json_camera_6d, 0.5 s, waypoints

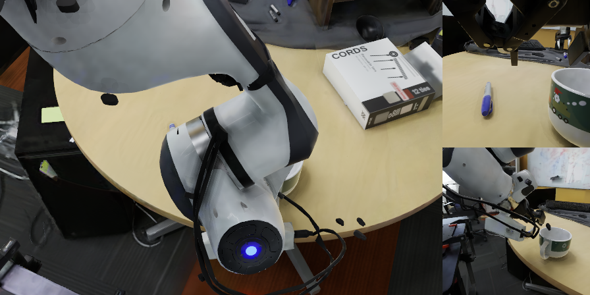R 12 18 845, -6 -25 97, 99 -12 3, 62. Camera 814, 0 -60 -80
{"arm": {"position": [0.012, 0.018, 0.845], "rotation": [-0.109, -0.960, -0.259, 0.992, -0.120, 0.025], "gripper": 0.062}}

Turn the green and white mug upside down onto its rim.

{"arm": {"position": [0.090, 0.067, 0.817], "rotation": [-0.004, -0.904, -0.427, 1.000, -0.008, 0.007], "gripper": 0.062}}
